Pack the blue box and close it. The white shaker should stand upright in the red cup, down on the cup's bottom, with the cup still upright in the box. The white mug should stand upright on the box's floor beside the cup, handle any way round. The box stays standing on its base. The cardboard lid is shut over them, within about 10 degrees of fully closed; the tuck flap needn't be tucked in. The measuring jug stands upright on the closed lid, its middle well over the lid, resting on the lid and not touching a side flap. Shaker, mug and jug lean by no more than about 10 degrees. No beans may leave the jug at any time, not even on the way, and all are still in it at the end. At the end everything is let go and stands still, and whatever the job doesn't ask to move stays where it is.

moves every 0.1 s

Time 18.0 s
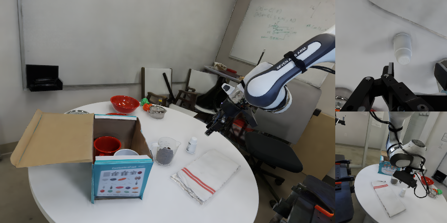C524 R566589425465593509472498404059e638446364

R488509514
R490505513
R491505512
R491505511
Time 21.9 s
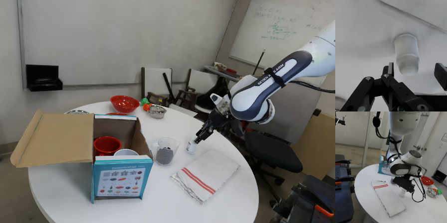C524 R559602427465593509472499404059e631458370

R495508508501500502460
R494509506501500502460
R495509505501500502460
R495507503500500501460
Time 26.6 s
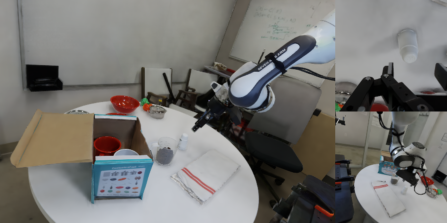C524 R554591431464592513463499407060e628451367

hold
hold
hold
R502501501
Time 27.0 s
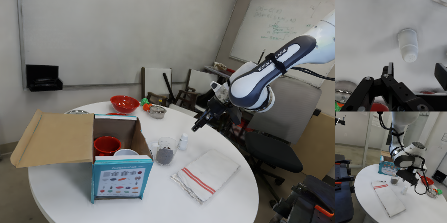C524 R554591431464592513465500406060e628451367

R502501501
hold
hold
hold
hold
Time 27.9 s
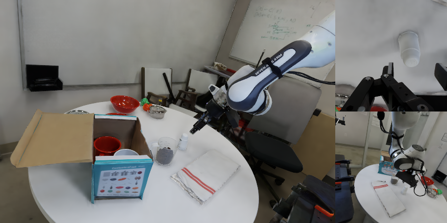C524 R553594431464592513464499407060e627454368

R482535505
R485531505
R490520505
R495511505
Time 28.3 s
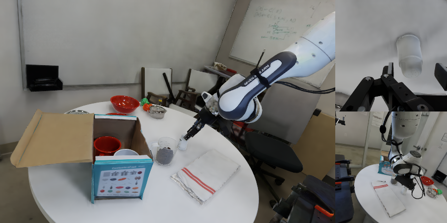C524 R549604431464593512464499407060e622462371

R497504505
R498500504
R498499502500500499460
R498500501500500499460
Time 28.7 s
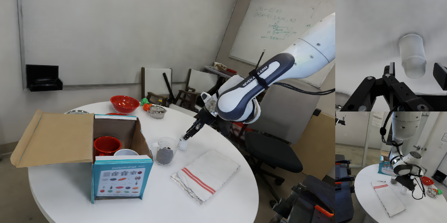C524 R548605433464592513464499407056e622463371

R499501500500500499460
R500501499500500499460
R500500499500500499462
R501500499500500499467
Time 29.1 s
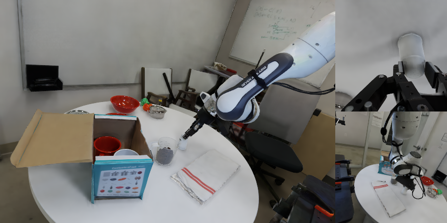C524 R548605433465593513464500407033e621463371

R501500499499500499467
R502500499499500499467
R502500499
R502500499
R502500499
R502500499
R502500499
R502500499
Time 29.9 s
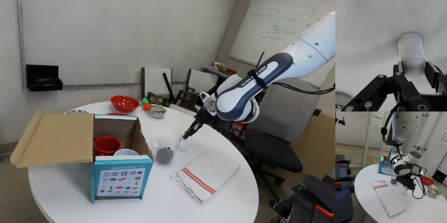C524 R548605433465593513464500407033e621463371

R502500499
R502500499
R502500499
hold
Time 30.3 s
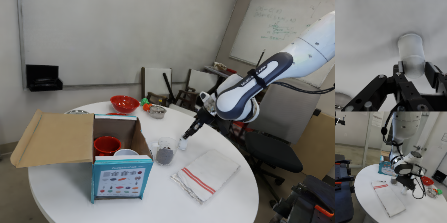C524 R548605433466593513464500407033e621462371

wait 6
R500487499
R500474499
R497449497
R493426495501501501490
R483412487
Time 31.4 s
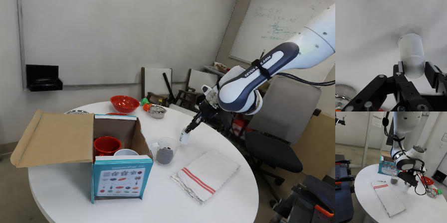C524 R547594434466593513464500407033e621455368

R475406478500503501490
R463415466500504501490
R454425458500505500490
R444441451500506500490
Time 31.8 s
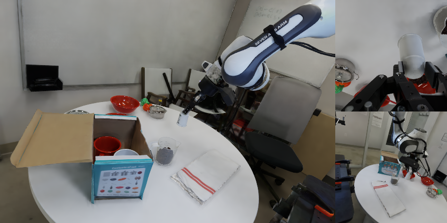C524 R538573428466593514461500408033e619440359

R436453448500506500490
R433462449500507500490
R433468452501507500490
R433470454501508500490
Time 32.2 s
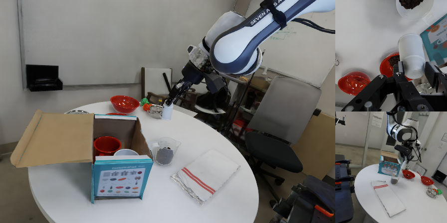C524 R516561410467593516455499411033e606431346

R433471456501508501490
R431471457501508501490
R429471458501508501490
R428473459501507501490
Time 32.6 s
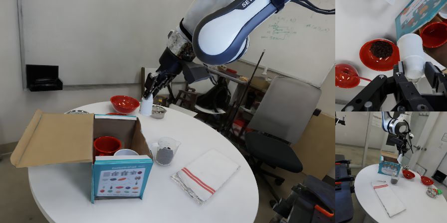C524 R496553395469593518448499415033e595428334

R427475460502507501490
R438492468502506500490
R448509476502505500490
R465523489502503500490
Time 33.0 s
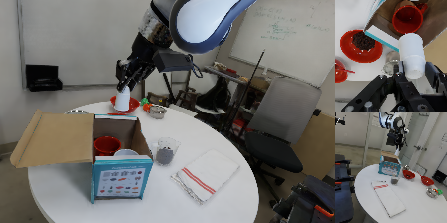C524 R480548382470593520442499418033e587428326

R477532500
R485528507
R487519509
R486509507502498502490
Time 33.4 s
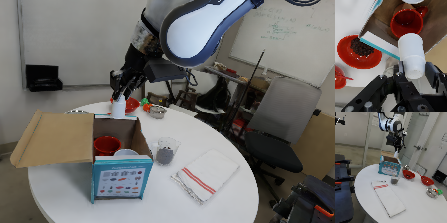C524 R479555382472594521440500420033e582432326

R485504504502498503490
R485503502502498503490
R487504501502498503490
R491505500
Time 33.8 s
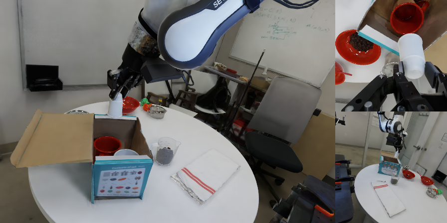C524 R476555383470593522442501419033e581433327

R495504499
R497502499
hold
R501498499
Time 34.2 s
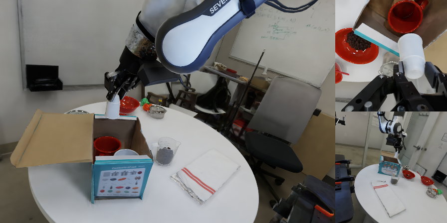C524 R474556383469592522442500418033e580435328

R502498500
R503498500
R503498500
R503498500
R503498500
R502498499
R502499499
R502499499
R502499499
R502499499
R502499499
R502499499
R502500498
R502500499
R502500499
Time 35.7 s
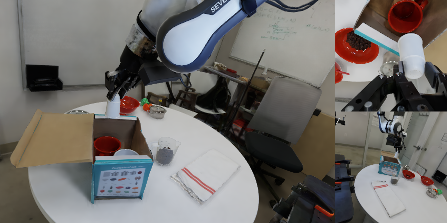C524 R475556383469592522442500418033e581434328

hold
hold
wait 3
R499511501
R499522502
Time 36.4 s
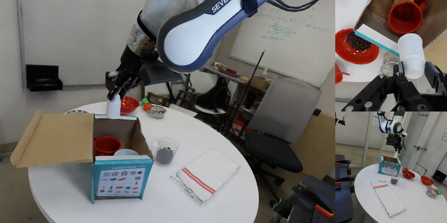C524 R475556383469593522442500418033e581434328

R496537503
R493550505
R490559507
R488563509
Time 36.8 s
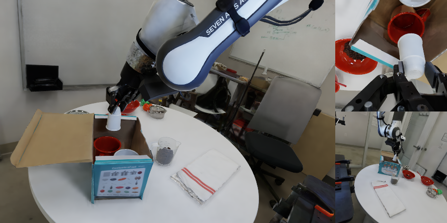C524 R477568382470593520443500418033e577440330

R486564509
R485564509
R485564508
R485563508
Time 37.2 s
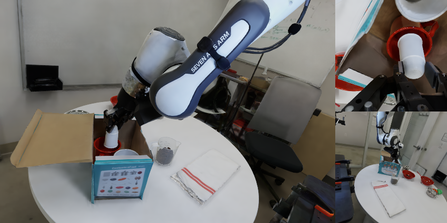C524 R477582382470593520442499418033e572449333

R485557508
R486551508
R486541509503501501490
R487533509503501501490
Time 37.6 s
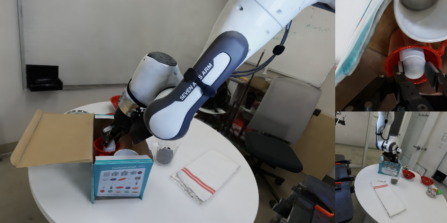C524 R476598382471594520442499418033e567460334

R489522507503500501490
R492514505503500502490
R494509504503500502490
R496507503
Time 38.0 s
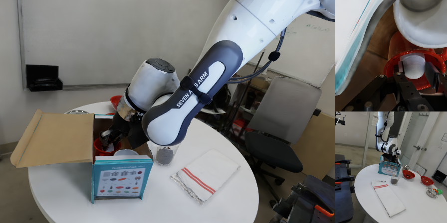C524 R476600383470593520442499418033e566463334

R497507503502500501514
R497507502502500500506
R498508502502501500506
R498508502
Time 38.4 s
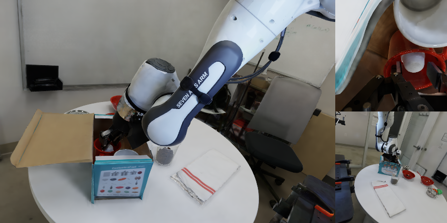C524 R476600383470593520442499418039e566463334

R498508502
R498508502
R497507502
R496505502
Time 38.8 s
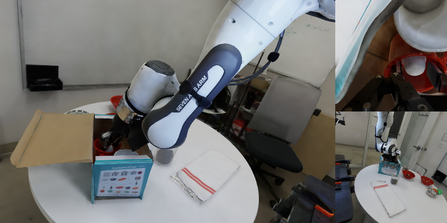C524 R476602382470593521442500419039e565464333

R496503503
R496501503
R497500503
R499499501
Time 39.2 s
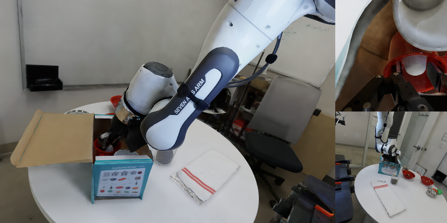C524 R475602383470593522442501419039e564466333

R500499500
hold
hold
hold
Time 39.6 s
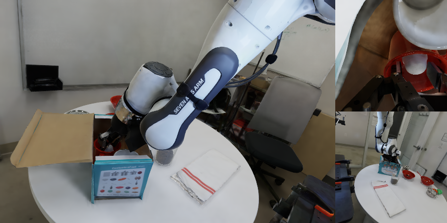C524 R475602383470593522441500419039e564465333

R503491497
R506482496
R511466492
R516451489
R521436485
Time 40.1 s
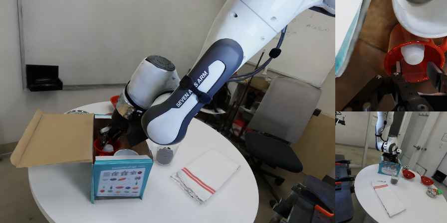C524 R474596383468592523441500419039e566460332

R525427483
R528421478500495497500
R531420472502491495500
R523439457508474489494
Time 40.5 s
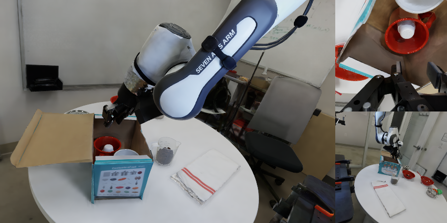C524 R476578382466591524443500418039e571446329

R515458444515459484494
R506477436519448481491
R500490436522443480495
R497495442523441480491
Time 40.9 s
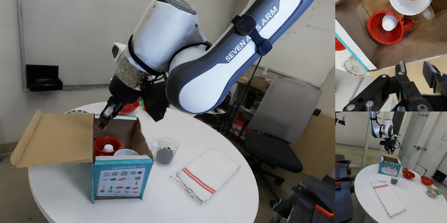C524 R474568364467591524484519403028e574437321

R496495448525441480495
R494493452525441479492
R491491453526440479495
R488489454526440479491
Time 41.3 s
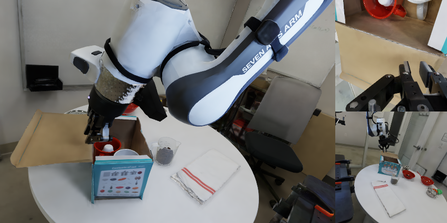C524 R470569345469591526552539424017e572436314

R485489453526440479495
R484491454526440479491
R482493455526441479495
R478503459525441478491
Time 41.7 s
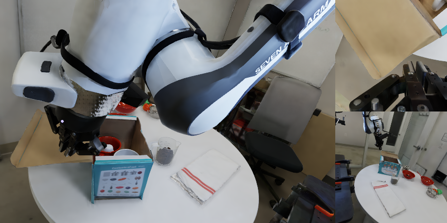C524 R465567329471591530590537477007e571437310

R474514462525441478495
R470535479521451481493
R467552494517461485500
R469558511511476491500
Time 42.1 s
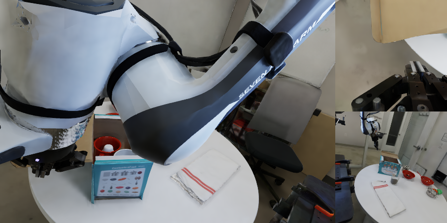C524 R458576320472590533594520527000e565445308

R470558521507486495500
R473551526504492498500
R473544527503495500500
R476533524502496501500
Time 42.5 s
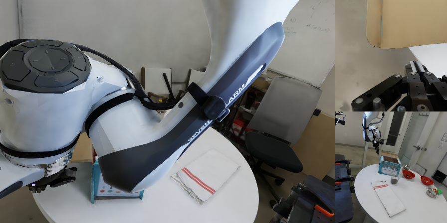C524 R454590324474590534593515533000e558458310

R479525520502496501500
R483514513502496501500
R487505509501496501500
R490500506501497501500
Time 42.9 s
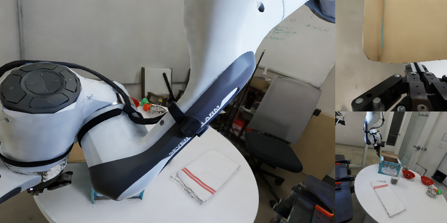C524 R450597328473590535593515534000e556466312

R493497505501497501500
R495497505501497501500
R496497504501497501500
R497498504
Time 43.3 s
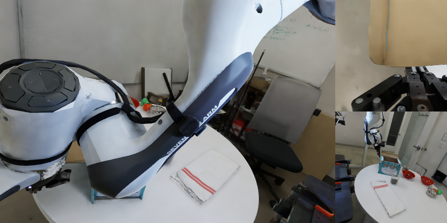C524 R449597329472589535592515535000e556467312

R498499502
hold
hold
R500500498
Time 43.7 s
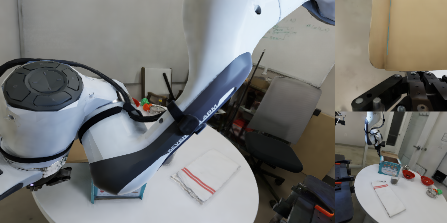C524 R449597330471589535592515537000e556467312

hold
hold
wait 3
R502489500
R503477499
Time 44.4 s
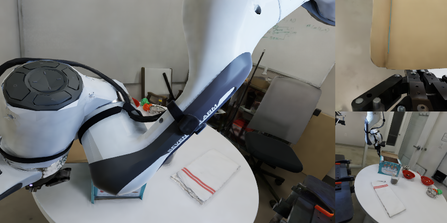C524 R449597329471589534592516537000e556467313

R506461499
R510448500
R518436501
R526429501501501497500
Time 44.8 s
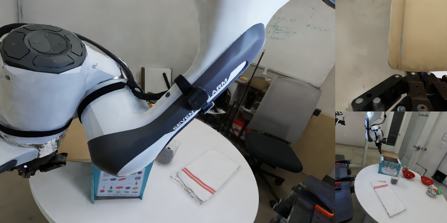C524 R446584329467588533590519538000e559459314

R538429506501502496500
R548431510501503495500
R561440516501503495500
R570448520501503495500
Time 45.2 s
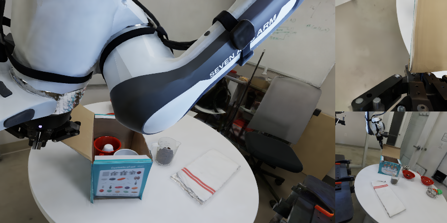C524 R450568331467588534590519538000e566446315

R580462522500503495500
R585473523500502496500
R584484521499502497500
R580490520
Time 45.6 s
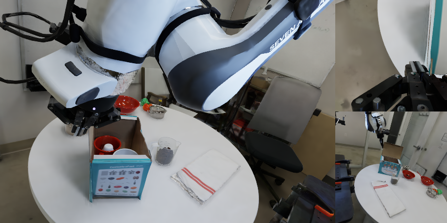C524 R470559338470589534591516538000e578431316

R567493516
R554493511500503499500
R536492505500503500500
R524492502501504500500
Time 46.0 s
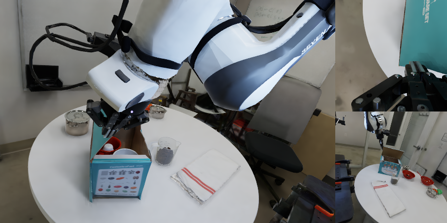C524 R482560342471590533591515539000e584426317

R516492500501504501500
R513493500501504501500
R512493501500504501500
R511493501500504501500
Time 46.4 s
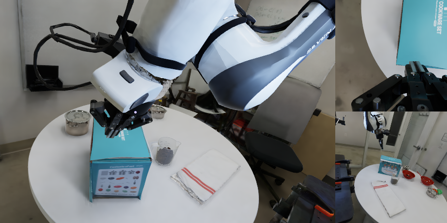C524 R484559342471590534591515538000e585425316

R510493501500503501500
R507495499
R504497499
hold
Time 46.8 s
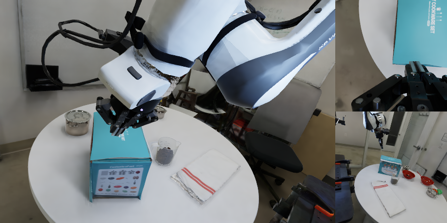C524 R486557342471589534592516536000e587423315

hold
R498502500
R498502501
R498502500
R498502500
R498502500
R498502500
R498502500
R498502500
R498502500
R498502500
R498502500
R498501501
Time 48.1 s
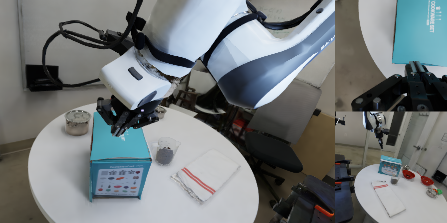C524 R486558342471589534592516536000e587423314

R498501501
R498500501
hold
hold
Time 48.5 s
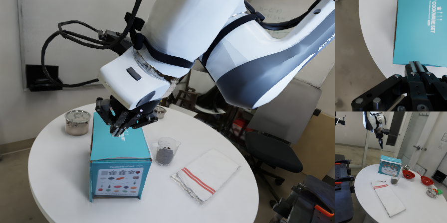C524 R486558342471589534592516536000e586423315

hold
hold
hold
R509503510497506501514
R517506520493513502505
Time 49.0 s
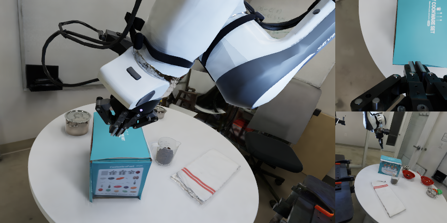C524 R486558343471589534592516535007e587424315

R533513538487526503513
R546518551482535504505
R556521558479542505519
R560522560479545505510
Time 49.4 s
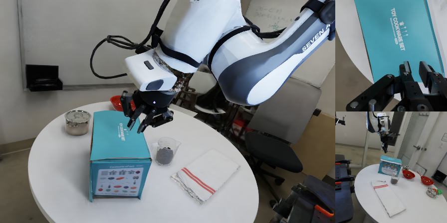C524 R498563360478593528597523500021e589424322

R560522558479547504521
R559521554480548503512
R556521551481548501521
R556521550482548500513
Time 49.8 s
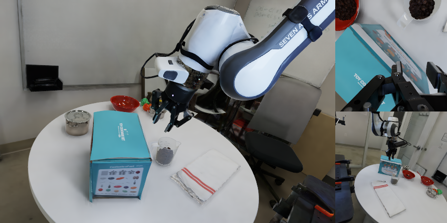C524 R516569381486597519584522450041e595426333

R552529546483546498519
R547535544485544497512
R532545531488534497509
R520552520491525497500
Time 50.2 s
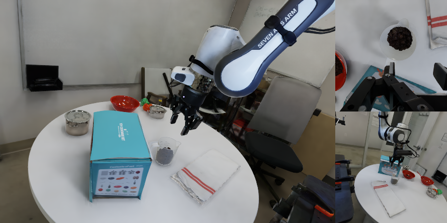C524 R530578395493599511558513420058e598431342

R509548507493515497500
R502541501495510497500
R498525498497506498500
R497512499499504499500
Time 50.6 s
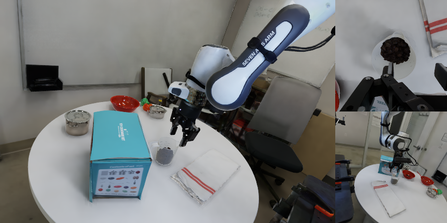C524 R532590397496600507551508414060e595439348

R497503499500503499500
R498499498
R499499497
R500499497
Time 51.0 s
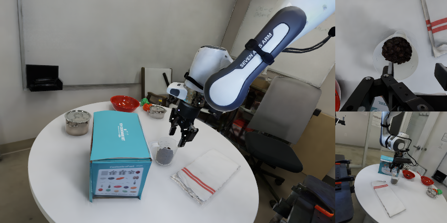C524 R532591397496600507550508414060e594440348

R501499497
R501499497
R502499498
R502499499
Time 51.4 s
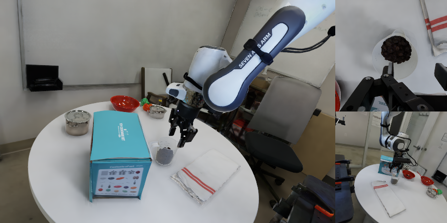C524 R531591397496600507549508413060e593440348

R502498499
R502498499
R502498499
R502498499
R502498499
R502498499
R502498499
R502499499
R501499499
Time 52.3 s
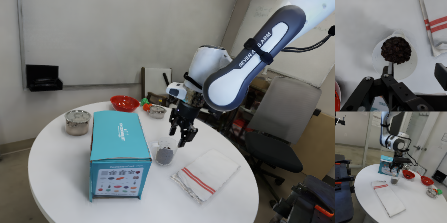C524 R532591397497600507549508413060e593440348

R501500498
hold
hold
hold
